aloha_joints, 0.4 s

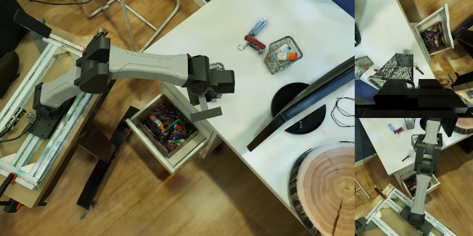R joints 26 138 122 -69 -18 78, 388 296 152, -5 32 -95, -78 -60 -16, 3. Camera 508 -100 1031, -12 26 -96, 90 43 0
[0.460, 2.400, 2.131, -1.205, -0.309, 1.364, 0.04]

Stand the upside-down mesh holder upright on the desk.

[0.449, 2.453, 2.102, -1.176, -0.332, 1.366, 0.00]
